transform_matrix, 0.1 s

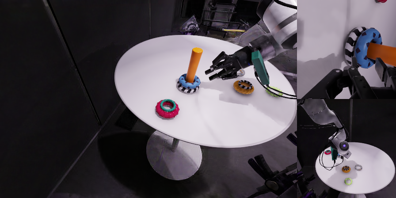R 619 66 82, 39 63 -67, 36 57 74, 36. Camera 274 526 464, 62 -29 -73, -42 -91 1
matrix: -0.847 0.358 0.392 0.619 0.531 0.570 0.627 0.066 0.001 0.739 -0.673 0.082; gripper: 0.036

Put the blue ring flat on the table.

matrix: -0.865 0.337 0.372 0.622 0.502 0.581 0.640 0.068 0.000 0.741 -0.672 0.077; gripper: 0.037
